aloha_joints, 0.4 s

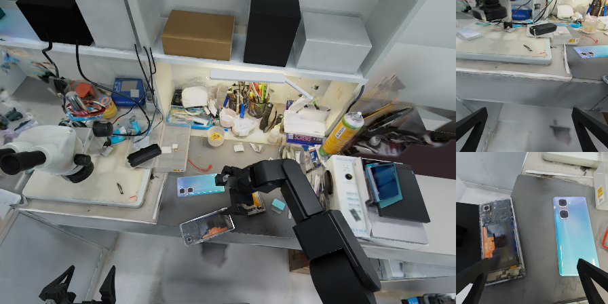R joints -50 21 43 -55 -42 80 46, 596 -82 79, -9 66 -74, 99 13 0, 99. L joints -32 -6 7 126 10 -2 -27, 394 243 84, 93 -2 -37, -1 -100 2, 99. Torso joints 60. Base. Camera 344 -59 754, 52 -5 -85, -1 -100 6
[-0.559, -0.103, 0.122, 2.207, 0.177, -0.044, -0.468, 0.99, -0.876, 0.373, 0.744, -0.960, -0.727, 1.388, 0.800, 0.99, 0.060, 0.000, 0.000, 0.000]

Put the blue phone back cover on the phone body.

[-0.559, -0.103, 0.122, 2.207, 0.177, -0.044, -0.468, 0.99, -0.876, 0.373, 0.744, -0.961, -0.727, 1.388, 0.800, 0.99, 0.060, 0.017, 0.007, 0.000]
